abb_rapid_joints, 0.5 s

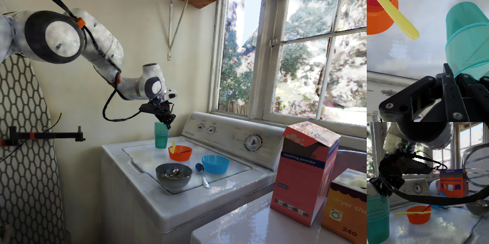R joints 15 30 13 -87 -13 145 11, 733 349 132, 43 20 -88, -37 93 2, 6. Camera 253 -492 320, 56 81 -16, 83 -56 7
MoveAbsJ [14.8,29.8,13.0,-87.4,-13.2,145.1,11.1], vmax, fine, tool0;
g_MoveTo 5.7;

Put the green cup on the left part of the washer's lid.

MoveAbsJ [15.5,30.6,12.3,-87.0,-15.6,146.3,14.2], vmax, fine, tool0;
g_MoveTo 0.2;
